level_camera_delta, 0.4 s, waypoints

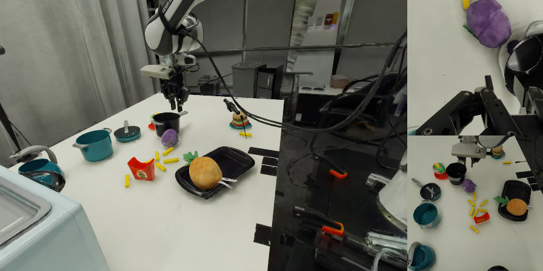R -123 270 763, -3 100 5, -80 -5 59, 32. Camera 407, -3 47 88, 100 6 0

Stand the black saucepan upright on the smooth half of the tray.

R491518505498506502501
